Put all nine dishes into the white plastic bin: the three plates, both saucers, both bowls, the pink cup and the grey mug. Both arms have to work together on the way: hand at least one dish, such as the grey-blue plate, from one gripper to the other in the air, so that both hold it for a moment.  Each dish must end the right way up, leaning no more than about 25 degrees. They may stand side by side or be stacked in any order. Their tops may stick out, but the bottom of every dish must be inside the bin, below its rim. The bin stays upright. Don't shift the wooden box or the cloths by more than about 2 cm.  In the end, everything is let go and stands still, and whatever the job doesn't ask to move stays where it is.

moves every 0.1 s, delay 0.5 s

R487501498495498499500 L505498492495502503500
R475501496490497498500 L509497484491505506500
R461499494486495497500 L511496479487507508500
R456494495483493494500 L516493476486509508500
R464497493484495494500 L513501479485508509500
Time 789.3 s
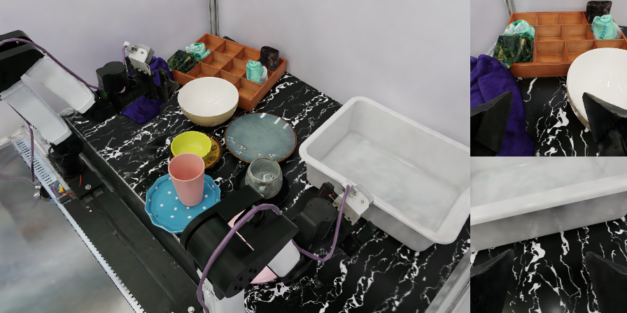C550 R565683364576524560560507420084 L445672475555506583583497445085

R464504489481495495500 L511510476482508512500
R463510487479496496500 L509511474481508512500
R463511486479496497500 L509505474483507510500
R462504488480495495460 L509505473483507510460
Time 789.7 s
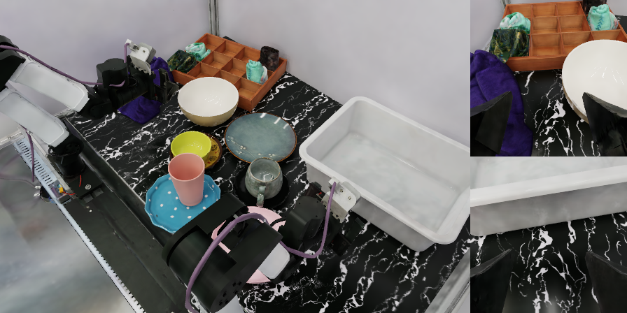C550 R557683365573527563565501424084 L446671472557513581582498443085

R464502487480495495460 L509509472482507511460
R467501488481496495460 L508510474483506510460
R467500487482496496487 L508507474482506510486
R466499487483496496491 L507505473481506510491
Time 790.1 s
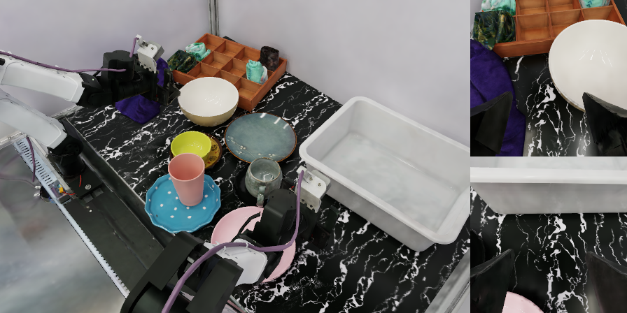C550 R544680365569530566571488431084 L448673466559531574579499438085

R469496489485496496500 L507500474482506509500
R467495487484495496500 L508498472481506508500
R467495486484496495500 L507500469480506509500
R470494487486496496500 L506500471481505508500
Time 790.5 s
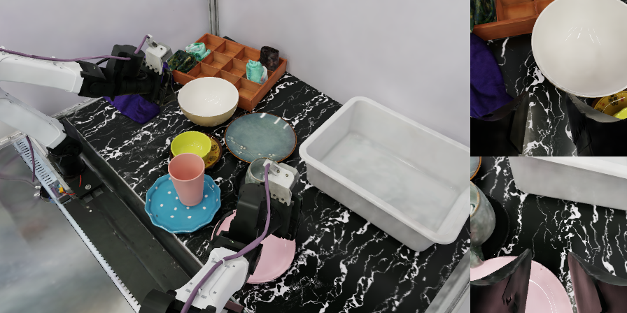C550 R530679364563536569577476441039 L450675460558548566575498434038

R469496486485496495500 L506499470481504508500
R470499483484497495500 L505499470481504508500
R474499485485498494500 L505497472483504507500
R471499485485496494500 L505498471482504507500
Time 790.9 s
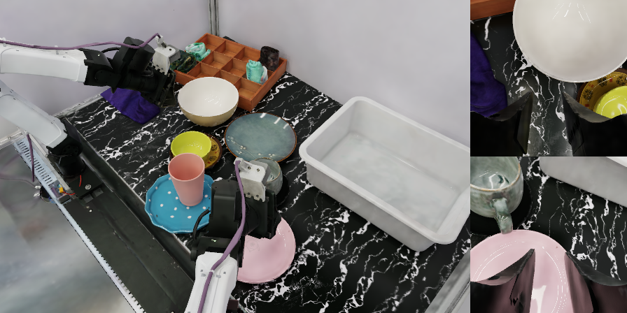C550 R517679362556544570583466455034 L451675454555563554573495431034

R472497484486495494500 L505498470481503508500
R475494486489496495500 L505498472483503507500
R471494487489494495500 L506502471483502507500
R471497486488494496500 L505505471483502507500
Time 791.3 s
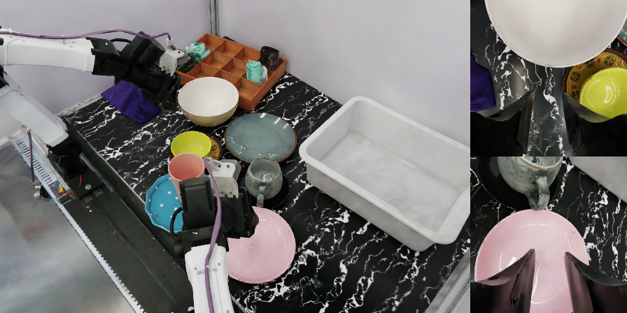C550 R503680360549553569586458472034 L452676448550576541571491430034

R474498487489495496500 L506506473484502506500
R475502487490494496500 L508507480489501503500
R480506488491495496500 L508507486493500500500
R481507489491495496500 L508506491496500498500
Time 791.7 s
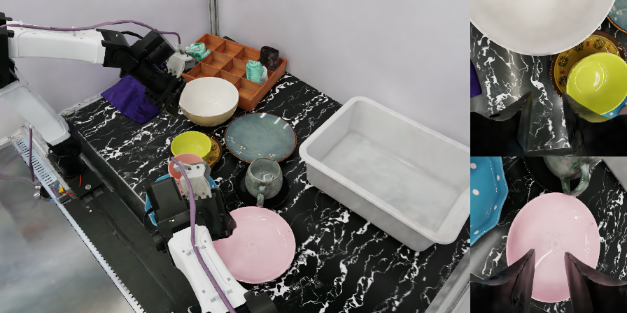C550 R491682357542562566587452490034 L454677442545585528570487430034

R485504493494497498500 L508506493497500498500
R493504498497499499500 L507505494498500498500
R500504501 L506503494
R504505503 L506501494
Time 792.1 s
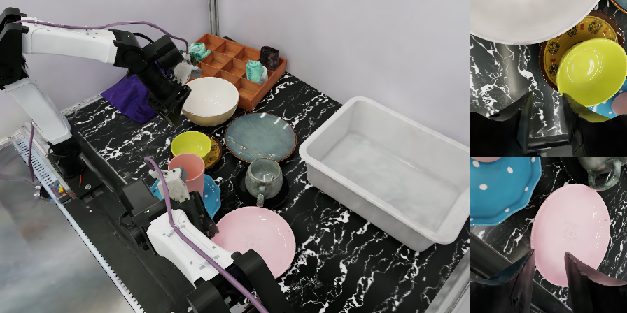C550 R481684353538569562585448505034 L454681437538591517570484430034

R505508503 L505500495
R507509502 L505501495
R508509503 L504501494
R507508503 L504501494
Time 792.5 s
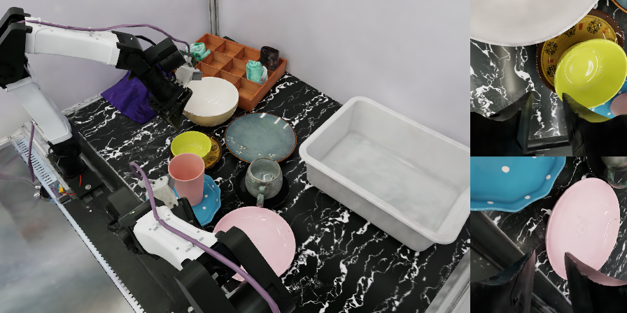C550 R477687350537572558583446514034 L455682437538591516570483431034

R507508503 L504501494
R506505502 L504500494
R505503502 L504500495
R505501502 L504500495
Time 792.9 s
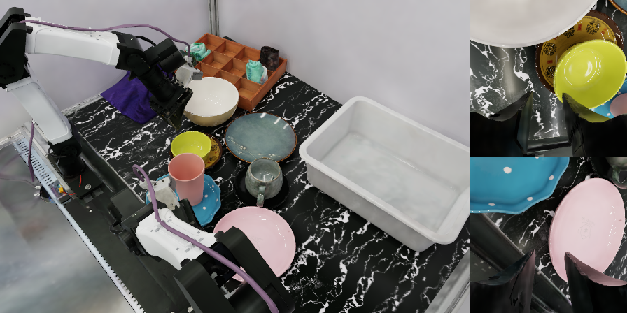C550 R477689351536572559584448513034 L455682437539591516570483431034

R505501501 L503500496
R506501500 L503500496
R506501499 L503500496
R506501499499501498500 L503500496
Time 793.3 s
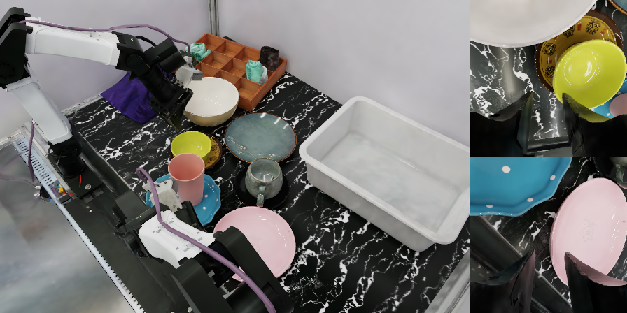C550 R478692351536572559584448513034 L455682436539591516570482431034

R506501499499501498500 L503500496
R506501499 L503500497
R506501500499501497500 L502500498
R506501500499501497500
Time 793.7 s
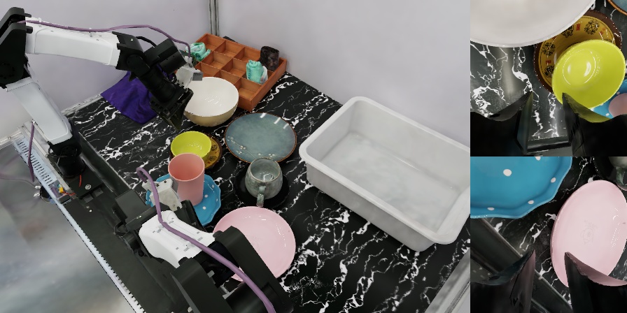C550 R478692352535572559584448513034 L455682436539591516570482431034

R506500500499501497500
R506500500
R505499500
R505499500
R505499500
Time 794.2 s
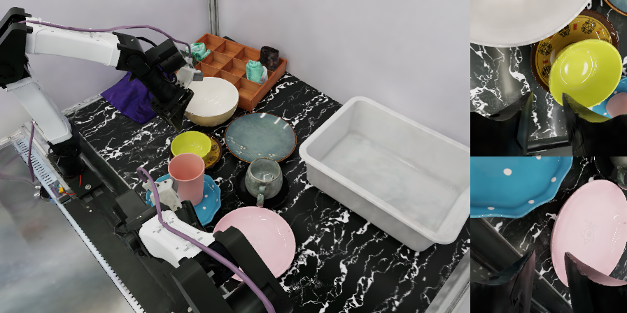C550 R478692352535573559585448513034 L456682435540591515570481431034

R505499500
R505499500
R505499500
R505499500
R504499500
R503499500
R502499500
R502499500
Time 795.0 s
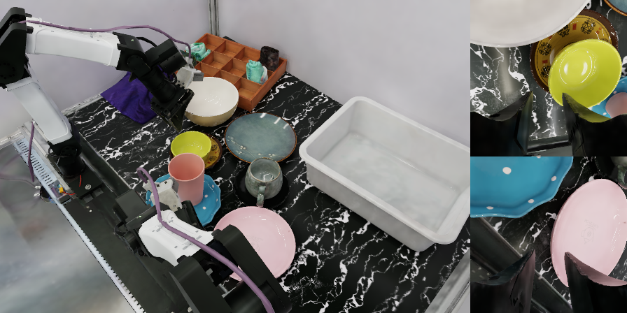C550 R478692352536573559584448513034 L456682435540591515570481431034

R502499500
R502498500
R502498500
R506505500501500500500
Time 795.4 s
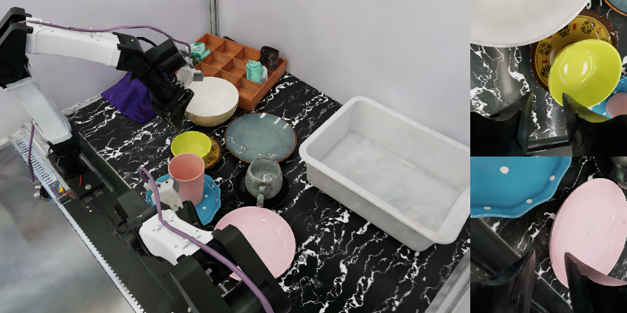C550 R479692352536573558584447513034 L456682435540591515570481431034

R510511500502500501500
R514520498501500500500 L502512499
R513523498500500499500 L504524498500499500500
R508520502 L504533496
R504516505 L504535496
R502512506502498502500 L506526498
R500509506502498503500 L508518501502499498500
R498507505501498503500 L507510503503499498500
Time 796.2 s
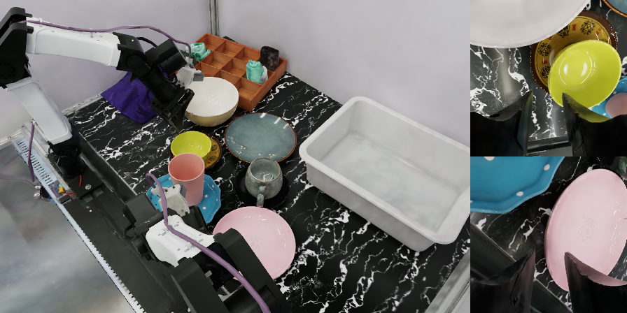C550 R483696350539573557583446513034 L457683435540590515570480431034

R497504504501498502500 L505505504503499498500
R496503503501498502467 L502502504502499499467
R496503501500499502467 L499501503502499500467
R496503500500499502478 L498501502502499500478
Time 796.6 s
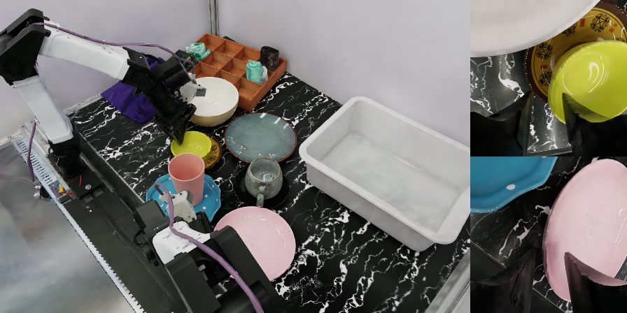C550 R486701350540572556582444513034 L457694433538592513570481431034

R498501501 L494503501
R498500501 L495502501
R498500501 L495502501
R501485505505500498496 L499487499500501499496
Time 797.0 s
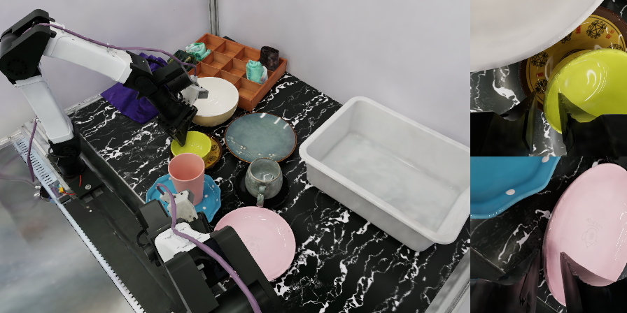C550 R486702351539572557582445513014 L459695433541590514570479431014

R503469509509500494496 L503471497499502496496
R507451510511503491496 L502454504500503495496
R512434511514506489496 L503438511500504494496
R523418513514509485496 L507429521500505494497
R525432511512509485496 L505445519500504496496
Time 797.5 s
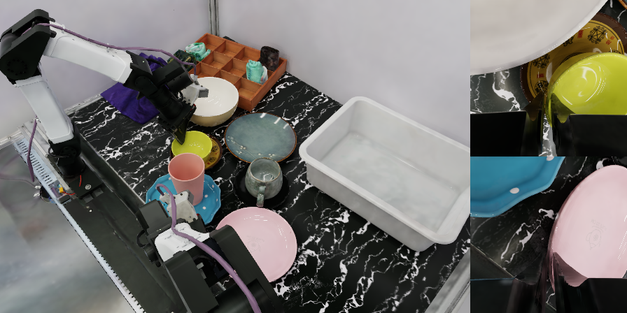C550 R486702351539573556583445514005 L459695433541590514570479432005

R535428508510510482496 L500452520499504500497
R543432509506511483496 L498460527498505503496
R550427513504511485496 L501457539498504503497
R540437513505508487496 L503465535499503501497
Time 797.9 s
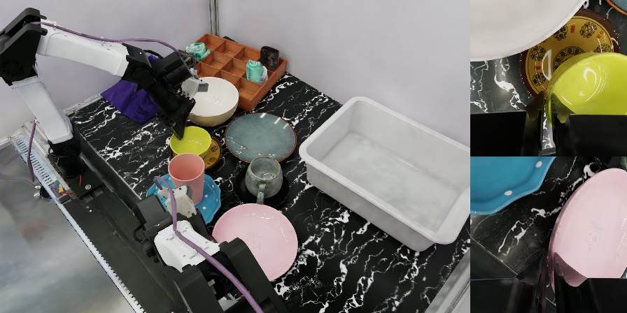C550 R486695351539572558583446512005 L460687434542590513569477431005

R536447517504505488496 L501475532
R532458519503504489496 L499484525499504501497
R536458526503505491496 L502486529499504501497
R528460526505504493496 L503486528
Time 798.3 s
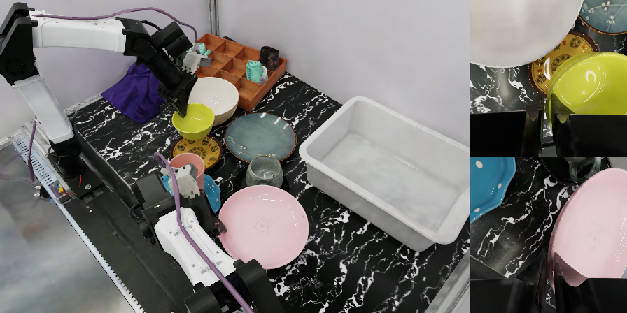C550 R492679355547566558581442501005 L463673442544589512568476430005

R526459530507502495496 L503486529501502499497
R528458531508501496496 L504486526501502499497
R535456533508503496496 L506487530
R530458530509502495496 L505488525
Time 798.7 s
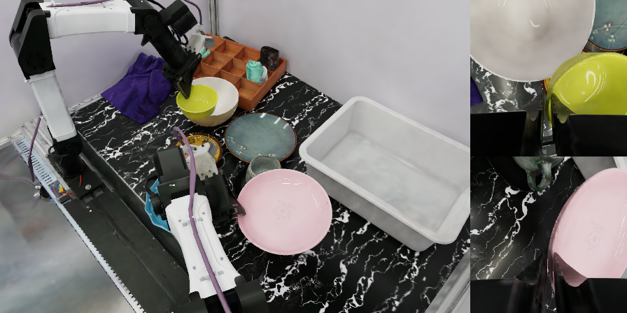C550 R502669358555564553578437494005 L465667453542590512568477431005

R529459532509500495496 L502491524501501499497
R531460534509500495496 L501492521
R539458536510502495496 L504492522
R533459533510501495496 L503492520
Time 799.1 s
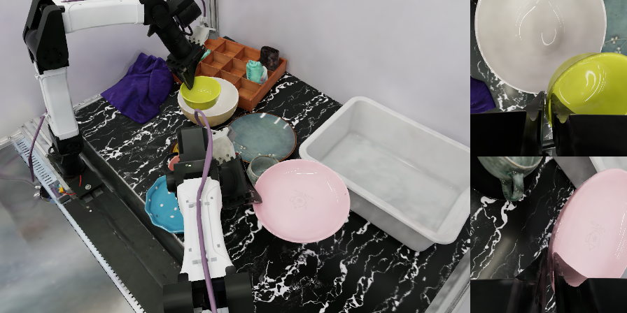C550 R511664363559565548577437491005 L466667462541591513569478431005

R533459534511500494496 L502494518502501498497
R534459535511500494496 L501495514
R541457538512501494496 L503496515502501498497
R535459534512501494496 L504494515502501497497
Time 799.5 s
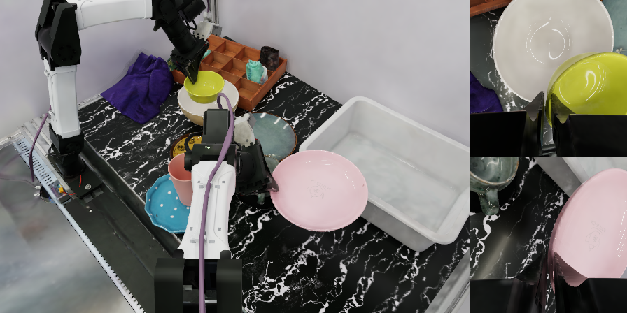C550 R520660368560566545577437489005 L468667469540591513570479432005

R536459534512501493496 L503491514502501497497
R538458535512501493496 L502488511503501496497
R545457538512502493496 L503485509503502496497
R538458533512502492496 L502485508503502496497
